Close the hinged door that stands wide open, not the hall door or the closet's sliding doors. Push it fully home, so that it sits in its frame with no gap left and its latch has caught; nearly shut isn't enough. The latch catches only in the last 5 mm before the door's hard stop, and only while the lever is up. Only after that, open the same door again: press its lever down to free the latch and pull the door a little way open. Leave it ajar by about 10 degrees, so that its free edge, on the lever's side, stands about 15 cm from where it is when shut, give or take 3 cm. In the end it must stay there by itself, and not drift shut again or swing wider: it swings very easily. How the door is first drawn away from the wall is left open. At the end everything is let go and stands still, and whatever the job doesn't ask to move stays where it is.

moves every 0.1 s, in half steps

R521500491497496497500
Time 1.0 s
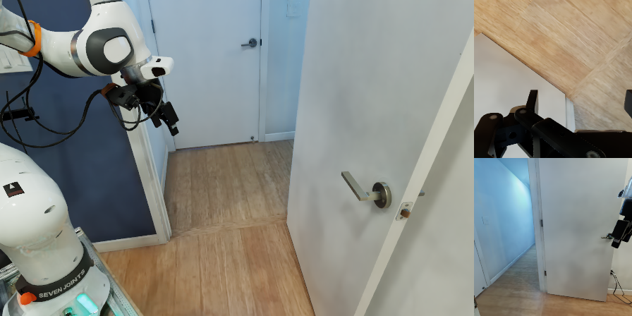C535 R447604432519598510430507571088e381503326

R541500484496492493500
R569500473492488490500
R594500465490484485500
R607500462490482483500
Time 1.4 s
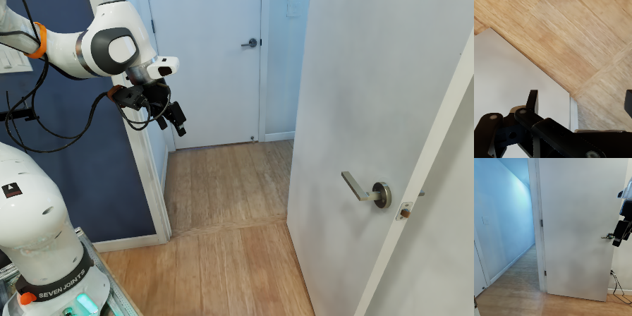C535 R453604429522597508427511568088e381502326

R584502473493486488500
R581502474491486487500
R586502473491484485500
R599500468490480483500
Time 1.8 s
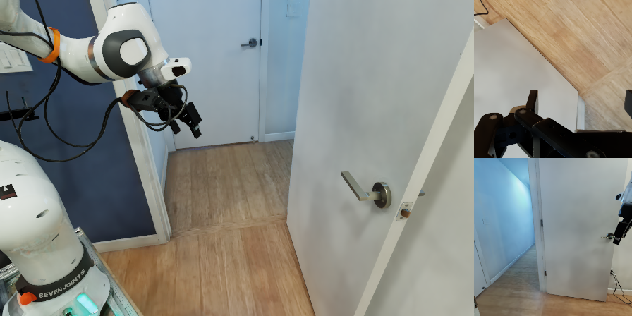C535 R464604425528596505424519563088e382502329

R581500476493484488500
R583502475491484487500
R588500474491484485500
R599500470490482483500
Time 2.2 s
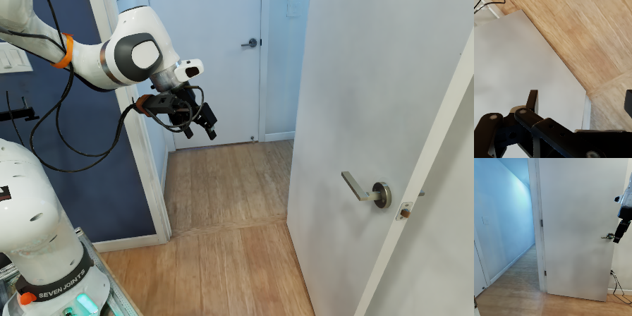C535 R477604420534594504421527555088e384501332

R581498476491486487500
R583500475491484487500
R589498476491482487500
R602496473490480485500
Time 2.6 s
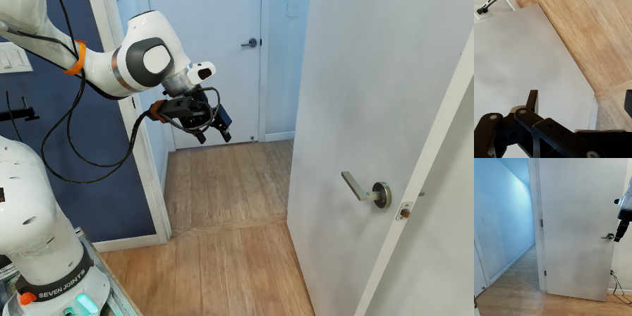C535 R487605416540592502419534548088e387500334

R584496479491486487500
R588498480491486487500
R592498479491484487500
R604498476490480485500
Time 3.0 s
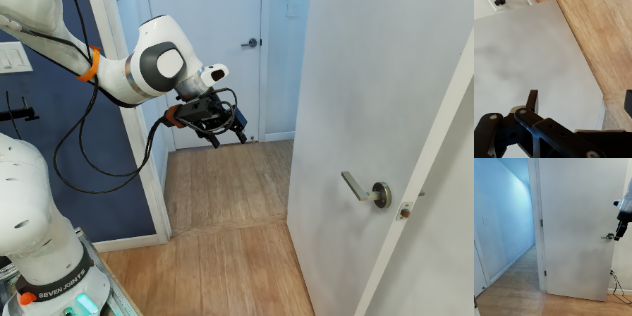C535 R497605412545589501419541541088e390499338

R586498479493484488500
R590500480491484487500
R594500480491484487500
R606498476490482485500
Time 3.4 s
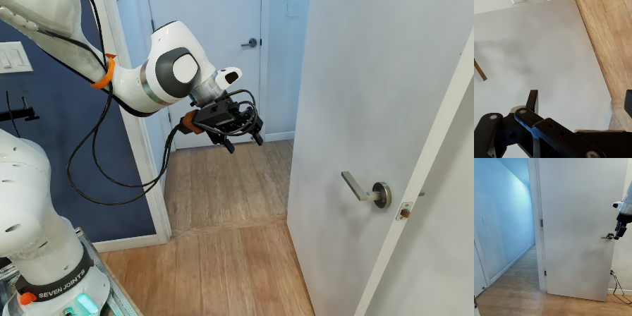C535 R508605408550586500419547534088e395499341

R586498481493486488500
R590502480491484487465
R594502480491482487465
R606502476490480485467
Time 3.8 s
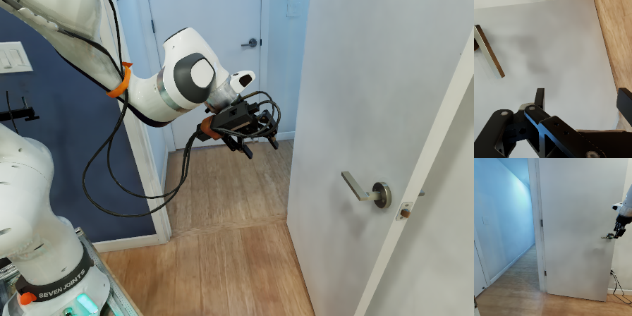C535 R518606404555584500419553527076e401498344

R588500482493486488477
R590504480493484488487
R593504483493484486500
R605504480492482483500
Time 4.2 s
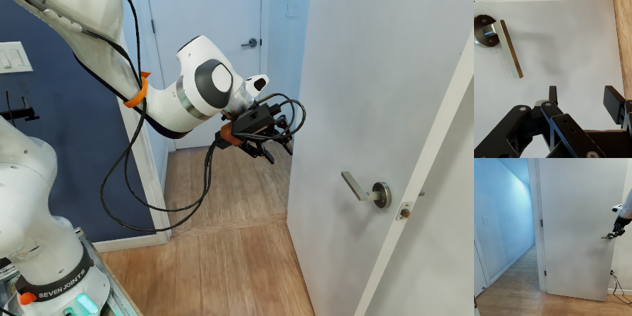C535 R529607400560580500421559517052e408498346

R585504485495488488500
R589508484497488489500
R594508488497486489500
R606508483496484484500
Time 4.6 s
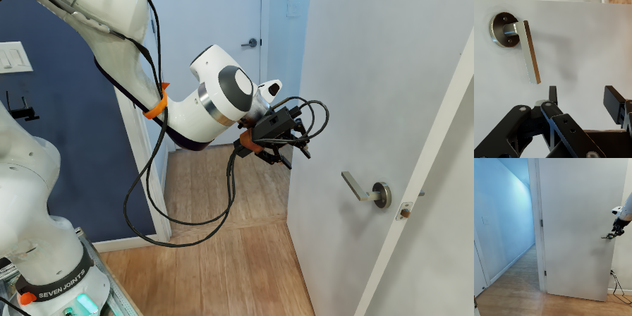C535 R541608396565576501424565508052e418500347

R588506488497488489500
R590512487497488489500
R591514491497486489500
R593514492497484487500
